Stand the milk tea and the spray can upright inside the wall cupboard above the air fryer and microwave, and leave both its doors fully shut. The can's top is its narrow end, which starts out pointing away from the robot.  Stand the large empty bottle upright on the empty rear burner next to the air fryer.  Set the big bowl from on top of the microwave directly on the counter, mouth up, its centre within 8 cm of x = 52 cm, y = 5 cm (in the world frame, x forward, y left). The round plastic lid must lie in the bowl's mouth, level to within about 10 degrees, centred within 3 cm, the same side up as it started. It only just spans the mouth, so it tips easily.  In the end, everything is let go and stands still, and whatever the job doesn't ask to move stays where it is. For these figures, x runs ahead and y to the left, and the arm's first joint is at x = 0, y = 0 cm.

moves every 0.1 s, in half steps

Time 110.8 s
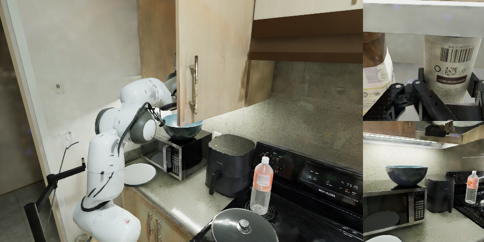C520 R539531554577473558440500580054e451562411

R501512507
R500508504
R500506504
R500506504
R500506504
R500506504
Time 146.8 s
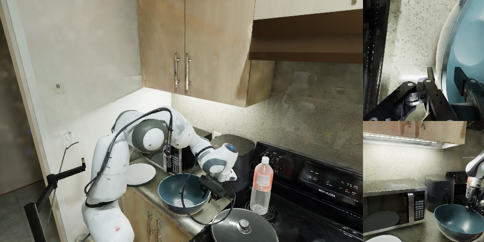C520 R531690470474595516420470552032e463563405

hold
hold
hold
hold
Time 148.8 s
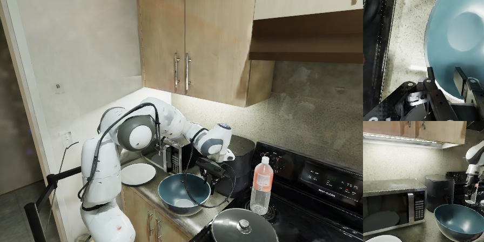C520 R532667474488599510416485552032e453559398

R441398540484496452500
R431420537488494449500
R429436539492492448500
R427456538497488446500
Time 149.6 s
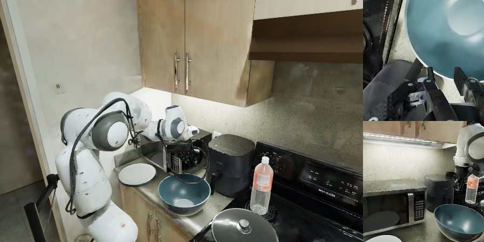C520 R512651489533594505412528539032e434555386

R436512518508480466500
R435518519510478467500
R442518518509480469500
R429526521509476469500
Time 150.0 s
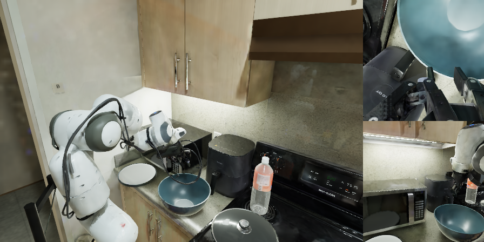C520 R504654493545589511414540531032e430555384

R422528525510472467500
R431524522511476470500
R425528522511474470500
R425528522512472468500
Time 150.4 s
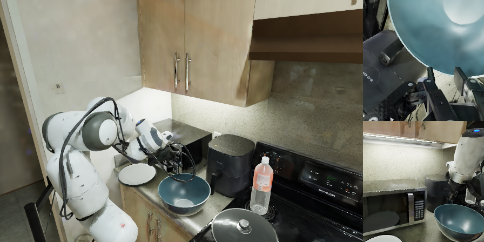C520 R494658497555581520417551521032e426555383

R435524519512474473500
R428528521512472473500
R424528524513472471500
R429524521511474474500
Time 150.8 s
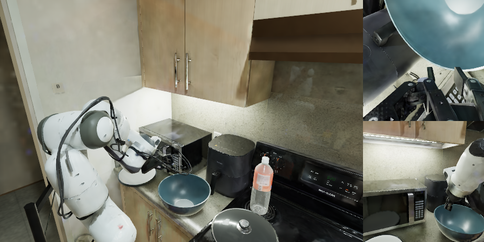C520 R484662501563571531423563513032e423556385

R422530525511472474500
R418532527509470474500
R428532525508474477500
R423538527508474477500
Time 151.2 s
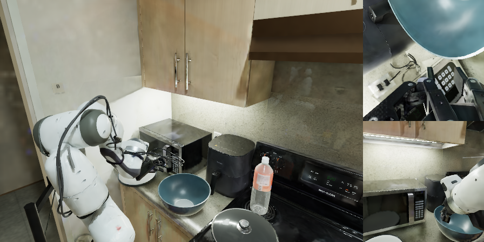C520 R474665505568560542432573506032e420557387

R419540530509472475500
R426538529508474477500
R420542533508472477500
R415546535508470477500
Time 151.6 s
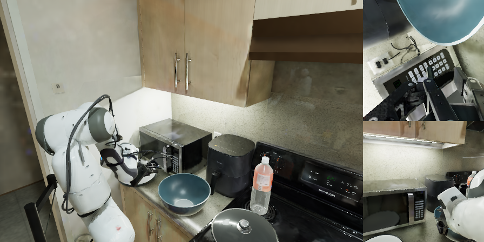C520 R465669509570548553443582501032e421557391

R422544533506472481500
R412548536506470481500
R406550540507470479500
R411546538505472483500
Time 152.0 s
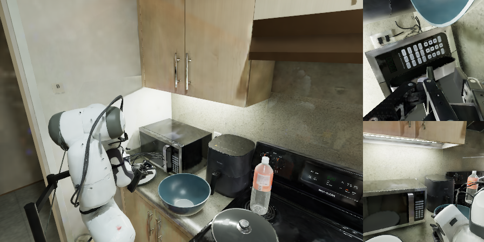C520 R456672513569535563457590497032e428557400

R403552536505472485500
R400556539505470485500
R406552535503472488500
R399558532502474490500
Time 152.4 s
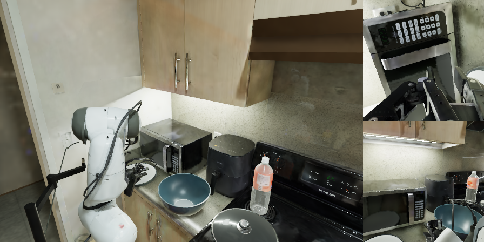C520 R445677517565525572469595495032e437561412

R397560531500474489500
R405556528500476489500
R402560525498478490500
R398562523496480489500
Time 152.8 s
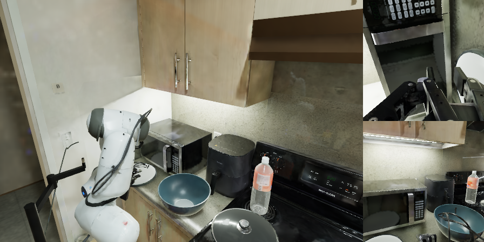C520 R433682520559519578476597495032e442568425

R401558522495480491500
R395558520495482491512
R394560517494482493512
R396558513494484493509
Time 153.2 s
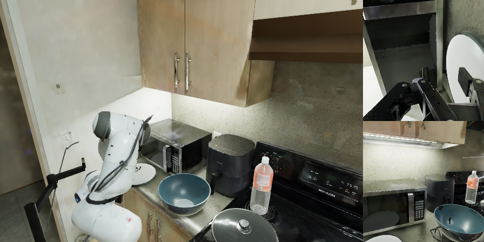C520 R421688521555516582483598492044e441575436

R401556511493486495509
R411552509493488497509
R422546507494490499509
R433540508494490499500
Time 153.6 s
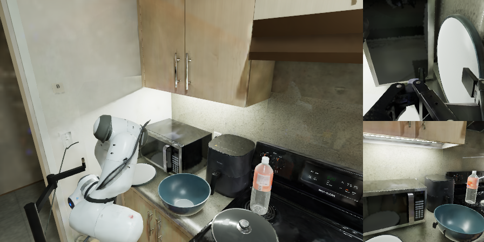C520 R411693522553516583486598490053e437582442

R443534506496492500500
R450528504496492500500
R455526504495492502500
R458524501497492503500
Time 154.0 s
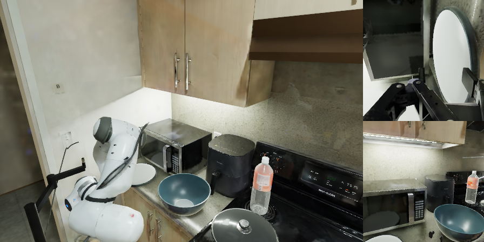C520 R406696522552517584486598488053e435585445

R460522502497492503500
R461520500497494501500
R461520500497494501500
R465518500497494501500
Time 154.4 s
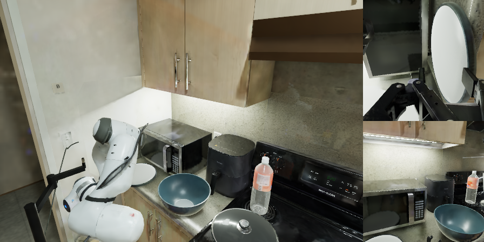C520 R404697523551517584487598488053e434586446

R470518500497494503500
R476516500497494503500
R478514499497494503500
R478512499497494503500
R478512499497494503500
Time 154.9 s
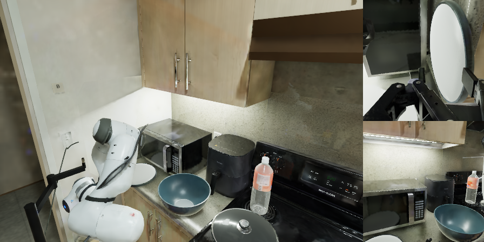C520 R403698523551517584487598488053e434587447

R478512499497494503500
R482510501497496503500
R488508501
R495504502
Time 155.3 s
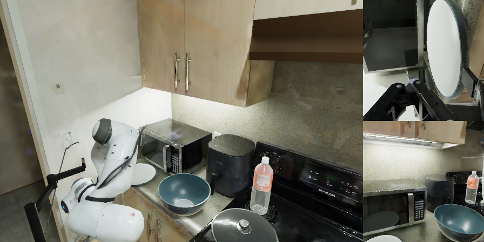C520 R400699522549519585486598486053e433588447

hold
hold
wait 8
R504506502503498497500
R505512504504498495500
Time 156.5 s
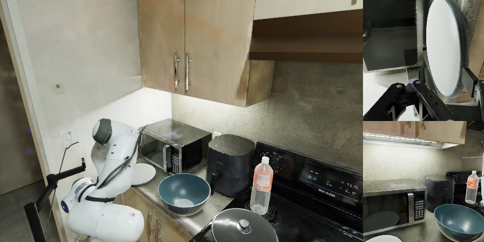C520 R400699523549519585486598486053e433588448

R507530510510494491500
R507548514515492487500
R507560525521492483500
R508568532522492484500
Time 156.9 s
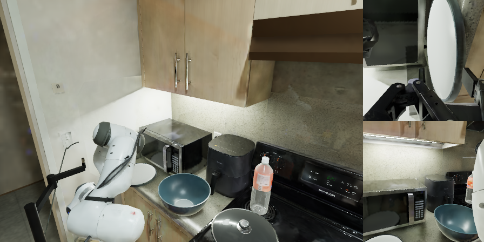C520 R402705526546512588494599490053e431593451

R509562539521494487500
R513552545520496489500
R514532548516498494500
R514518548512500497500
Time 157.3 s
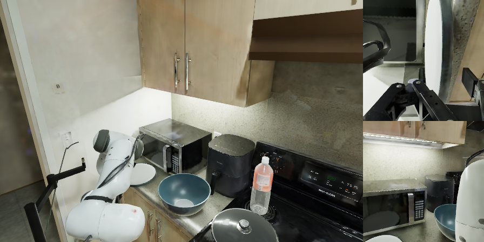C520 R405713532544503590500600496053e428603456

R511506540511500500500
R505500533508500501500
R499502522
R496504514
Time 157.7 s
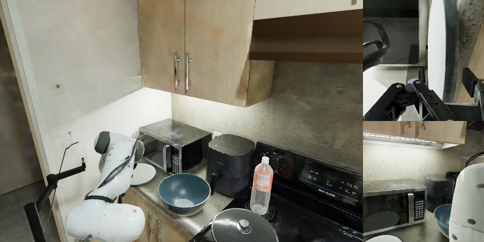C520 R408712537544500590501600499053e429605457

R493506506
R493506501
R492506499
R492506499
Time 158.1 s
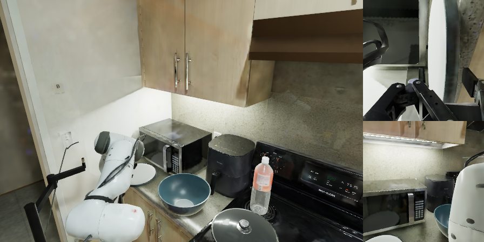C520 R408712538544500590501600499053e429605457

R492506499502498501460
R496504500502498501460
R498502499501500503460
R502500501501500503460
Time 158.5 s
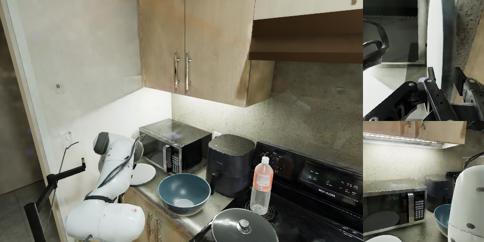C520 R407713538543500590500600500026e428606457

R503498499500500500470
R503498499500500500479
R503498499500500500481
R503498499500500500481
R503498499500500500481
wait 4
R500492496
R501486494
R497468488503500499490
R493450482
